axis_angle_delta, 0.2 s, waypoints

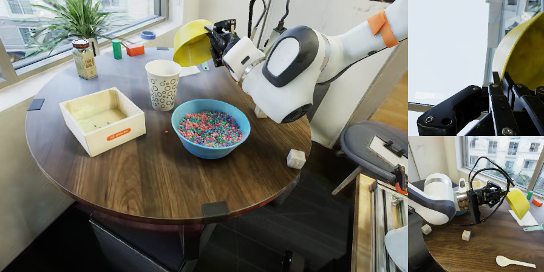R 706 -73 180, 88 -45 16, 13 -11 -99, 4. Camera 407 512 376, 31 -68 -66, -86 -50 12

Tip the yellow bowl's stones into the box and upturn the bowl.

position: -1.2 -0.8 -1.3; rotation: 0.71 -0.30 0.64 2.2; gripper: 0.0
